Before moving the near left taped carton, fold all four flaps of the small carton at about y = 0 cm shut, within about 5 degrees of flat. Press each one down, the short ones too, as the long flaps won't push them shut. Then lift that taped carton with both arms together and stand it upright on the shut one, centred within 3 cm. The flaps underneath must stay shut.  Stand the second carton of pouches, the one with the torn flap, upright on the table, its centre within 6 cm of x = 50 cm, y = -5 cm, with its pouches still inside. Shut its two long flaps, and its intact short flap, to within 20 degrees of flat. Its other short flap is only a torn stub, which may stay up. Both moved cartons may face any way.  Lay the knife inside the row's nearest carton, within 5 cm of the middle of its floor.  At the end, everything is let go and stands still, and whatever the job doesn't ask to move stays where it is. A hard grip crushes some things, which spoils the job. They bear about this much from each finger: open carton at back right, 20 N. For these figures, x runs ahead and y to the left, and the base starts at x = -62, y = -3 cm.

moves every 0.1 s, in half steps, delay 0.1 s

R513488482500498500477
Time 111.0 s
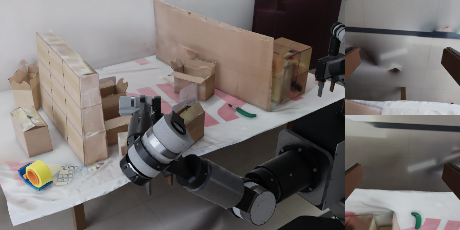C530 R679729690501600500418501443074e762638682 L496727522501600500419501441075e490641439 E500530

R526476464500494500477
R538460444500492500491
R549450429499490502500
R551446426500490503500
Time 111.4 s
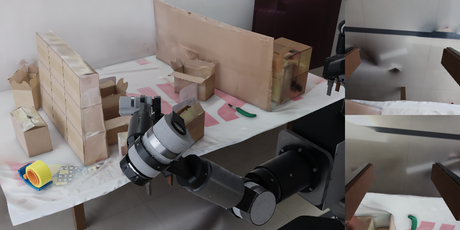C530 R686721678501600500421501438053e769636677 L496727521501600500419501441075e490641439 E500530

R552446424502490501500e560480440
R552446424502488501500e558480436
R553446427502488501500
R540458445500492503500
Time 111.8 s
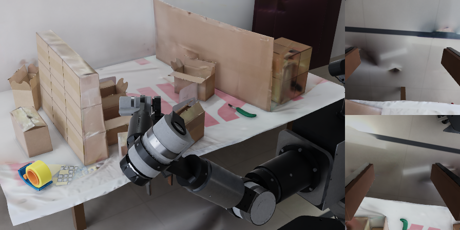C530 R698710661501600500427501432052e781634667 L496727521501600500419501441075e490641439 E500530

R525472462499494502500
R511486481e513492475
R502496497e504490484
hold
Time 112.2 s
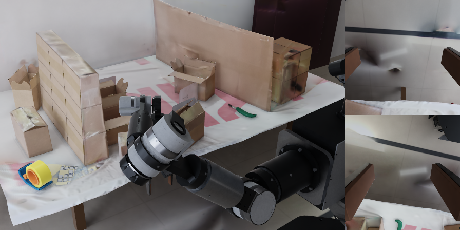C530 R701706656500600500429500430052e786634661 L496727522501600500419501441075e490641439 E500530

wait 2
B505500502
B510500505
B515500508
B518500509
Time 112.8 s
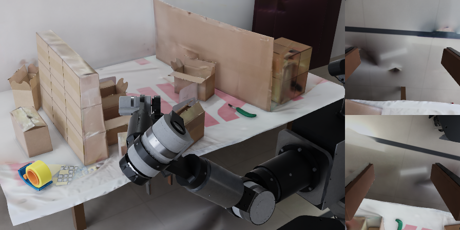C530 R700706658500600500429500430052e784633663 L496727522501600500419501441075e490641440 E500530

B520500511
B520500511
B520500511
B520500512
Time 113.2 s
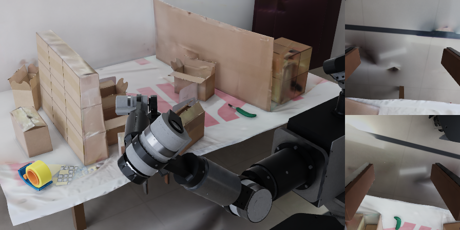C530 R695706662500600500430500428052e779633669 L493727523501600500420501439075e489641441 E500530

B520500512
B520500512
B520500512
B520500512
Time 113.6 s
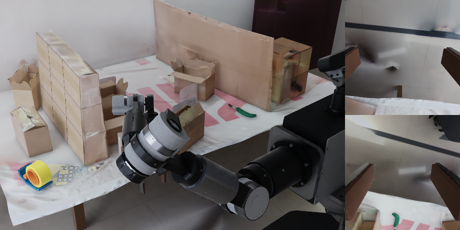C530 R690706667500600500432500427052e774633675 L491727524501600500422501438075e488641441 E500530

B520501511
B520501512
B520501512
B520501511
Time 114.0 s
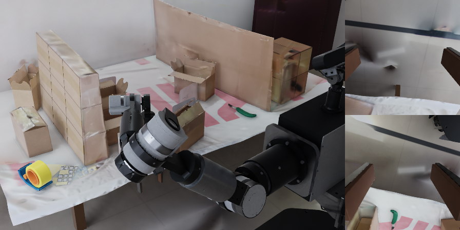C530 R684706672500600500433500425052e768633682 L488727524501600500423501436075e487641442 E500530

B520501512
B520501512
B520502512
B520502512
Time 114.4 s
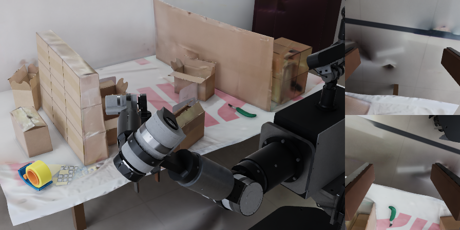C530 R678706677500600500435500424052e762633688 L486727525501600500424501435075e486641442 E500530

B520502511
B520502511
B520501511
B521501512
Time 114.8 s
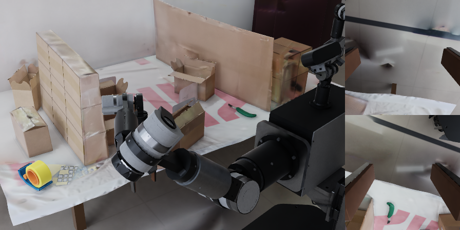C530 R673706681500600500437500423052e756633694 L483727525501600500426501433075e485641443 E500530

B521501512
B521501512
B520502512
B520502512
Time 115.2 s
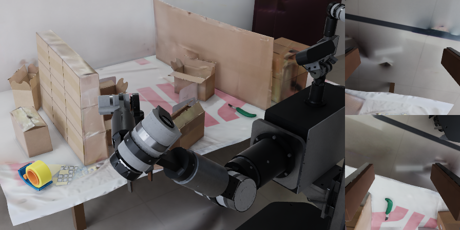C530 R666706685500600500438500421052e750633700 L480727526501600500427501431075e484641443 E500530

B520502512
B520501511
B520501511
B520501511
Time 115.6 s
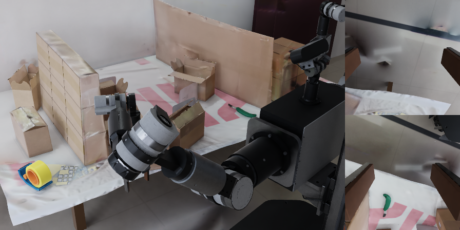C530 R661706690500600500440500420052e743633706 L477727526501600500429501430075e483641444 E500530

B520501512
B521501512
B521502512
B521502512
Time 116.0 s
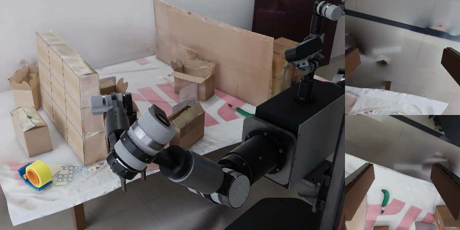C530 R654706694500600500442500419052e737633712 L475727527501600500430501429075e482641444 E500530

B521502512
B520501512
B520501512
B520501512
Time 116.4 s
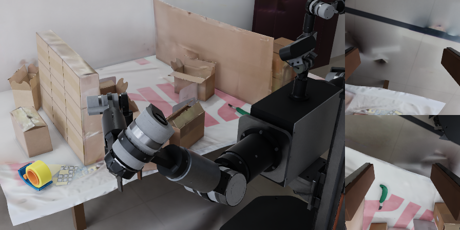C530 R648706698500600500443500418052e730633718 L472727527501600500432501427075e481641445 E500530

B520501511
B520501511
B520501511
B520502512
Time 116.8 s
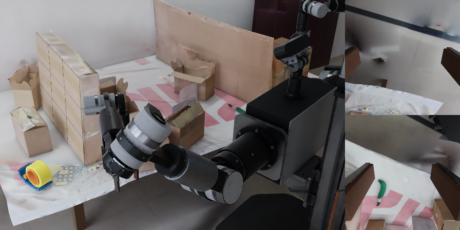C530 R642706701500600500445500417052e723633723 L469727527501600500433501426075e480641445 E500530

B521502512
B521502512
B521501512
B521501512
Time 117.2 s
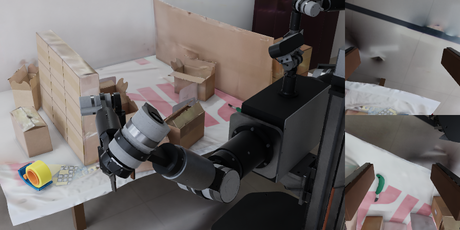C530 R635706705500600500447500415052e716633728 L466727527501600500435501424075e479641445 E500530

B520501512
B520501511
B520501511
B520501512
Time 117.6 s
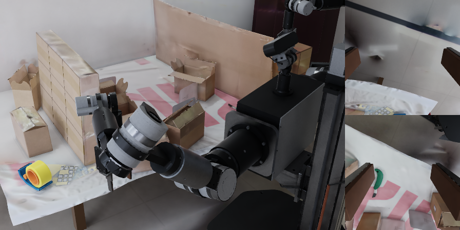C530 R629706709500600500448500414052e709633734 L464727527501600500436501423075e478641446 E500530

B520501512
B521501512
B521502512
B521502512
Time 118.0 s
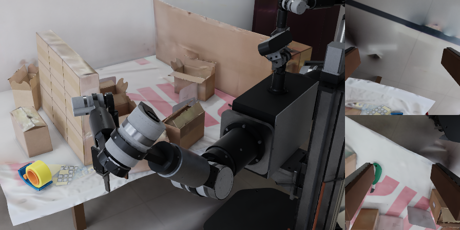C530 R622706712500600500450500413052e702633739 L461727527501600500438501422075e477641446 E500530

B521502512
B520501511
B520501511
B520501511
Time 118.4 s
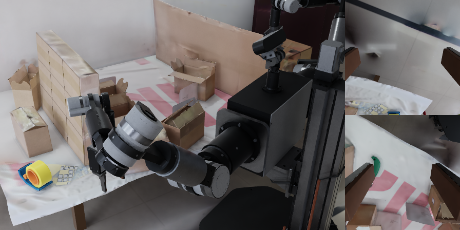C530 R616706715500600500452500412052e695633744 L458727527501600500439501420075e476641446 E500530

B520501512
B521501512
B521501512
B521501512
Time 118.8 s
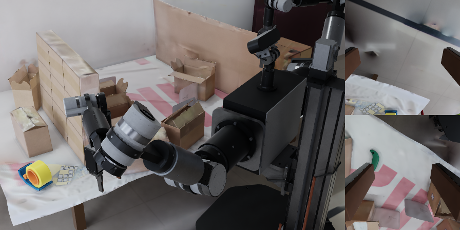C530 R609706718500600500454500411052e688633748 L456727527501600500441501419075e475641447 E500530

B521501512
B520501512
B520501512
B520501512
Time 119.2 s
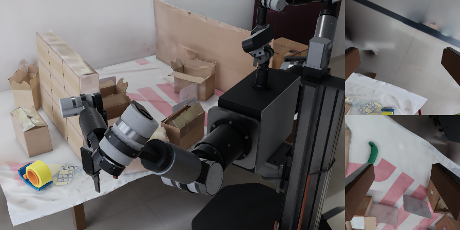C530 R602706721500600500456500410052e680633753 L453727527501600500443501418075e474641447 E500530

B520501511
B521501511
B521501511
B521501512
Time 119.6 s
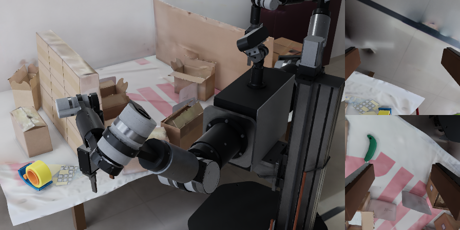C530 R596706724500600500458500409052e673633758 L450727527501600500445501417075e473641447 E500530

B521502512
B520502512
B520501512
B520501512
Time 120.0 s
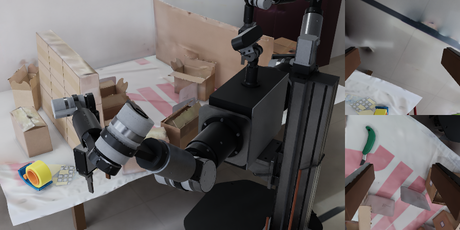C530 R589706727500600500460500409052e665633762 L447727526501600500446501416075e472641447 E500530

B520501511
B521501512
B521501512
B521501512
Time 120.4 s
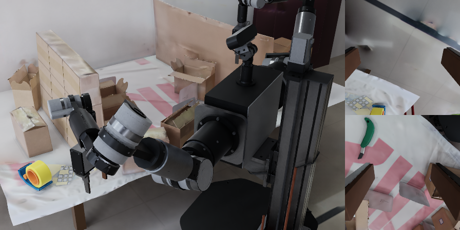C530 R582706729500600500461500408052e658633766 L445727526501600500448501415075e471641447 E500530

B521501512
B521501511
B520501511
B520501511
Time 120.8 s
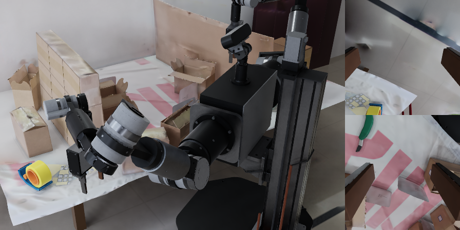C530 R575706732500600500463500407052e650633770 L442727526501600500450501413075e469641448 E500530

B520501512
B521501512
B521501512
B516501509
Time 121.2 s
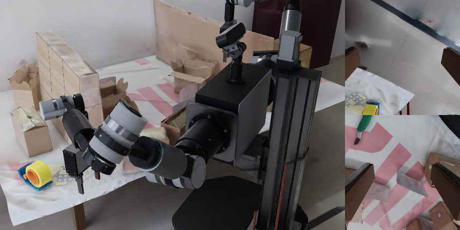C530 R568706734500600500465500406052e643633773 L439727525501600500452501412075e468641448 E500530

B511501506
B506501503
hold
hold
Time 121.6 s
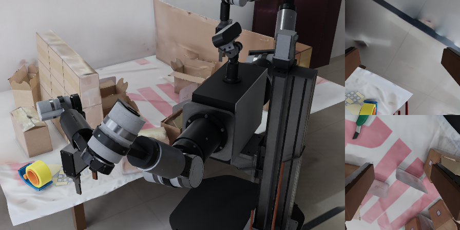C530 R565706735500600500466500406052e639633775 L438727525501600500452501412075e468641448 E498532

hold
hold
E388585
E388585
E430543
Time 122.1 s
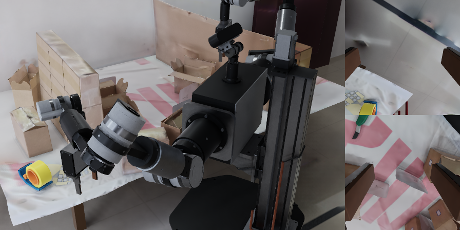C530 R565706735500600500466500406052e639633775 L438727525501600500452501412075e468641448 E488541

E482507
hold
hold
R489514491501486498460
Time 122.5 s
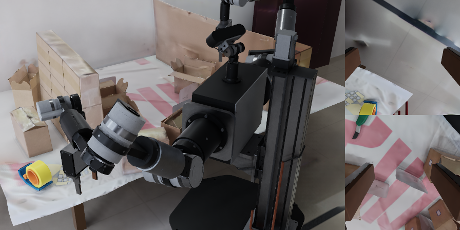C530 R565706735500600500466500406052e637633775 L438727525501600500452501412075e468641448 E478547

R480530484503470497460
R469548478502452491475
R460558470504440488489e424430438
R458562469506440487500e418418410
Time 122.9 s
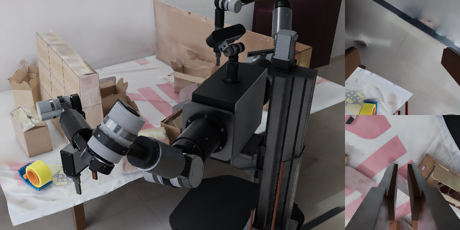C530 R557716729505600502501502400005e625627770 L438727525501600500453501412075e468641448 E478547

R459560472507440488500
R459562472504438488500
R459562472504438488500
R458562469504438488500
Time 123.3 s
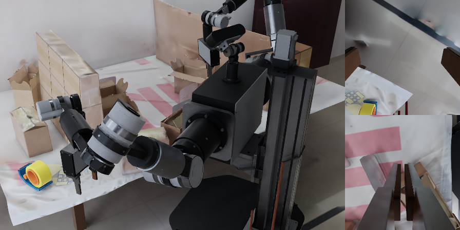C530 R548729723510599509546504411003e604616756 L438727525501600500453501412075e468641448 E478547

R458562469504436488500
R448556460503444490500
R437548451503454490500e381516453
R446528456502476494500e418508449
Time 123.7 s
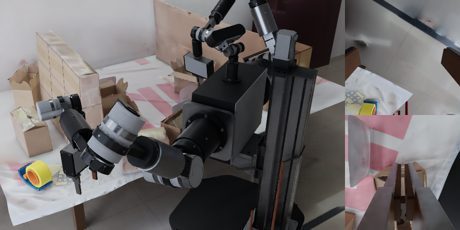C530 R536740714512598517579501439003e582617749 L438727525501600500453501412075e468641448 E478547

R457508465501494498500
R475500483
R494502495
hold
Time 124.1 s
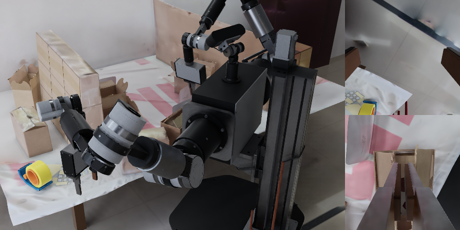C530 R530741710512598518581501441003e571619743 L438727524501600500453501412075e468641447 E478547

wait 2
R501532498
R503564500498498499500
R504580501
R503588500
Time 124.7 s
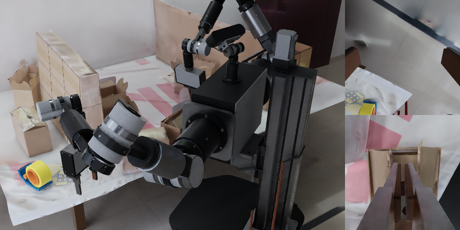C530 R530753710512598517581500442003e565621742 L438727524501600500453501412075e468641447 E478547

R504560501
R504528501e485500477
R500510500e498494480
hold
